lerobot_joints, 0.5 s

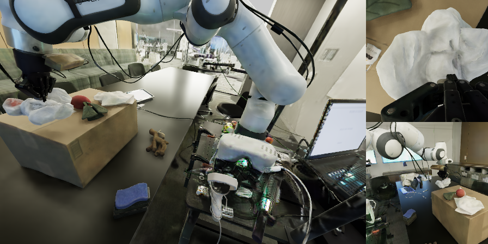R joints 5 50 26 -65 -19 122 4, 754 294 376, 15 11 -98, -42 91 3, 0. Camera 195 564 627, 17 -84 -52, -95 -29 15
{"j1.pos": 4.6, "j2.pos": 50.4, "j3.pos": 25.6, "j4.pos": -65.0, "j5.pos": -19.4, "j6.pos": 122.3, "j7.pos": 3.9, "grip.pos": 0}

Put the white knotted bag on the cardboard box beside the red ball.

{"j1.pos": 8.6, "j2.pos": 60.5, "j3.pos": 22.0, "j4.pos": -53.1, "j5.pos": -21.7, "j6.pos": 121.1, "j7.pos": 7.2, "grip.pos": 0}
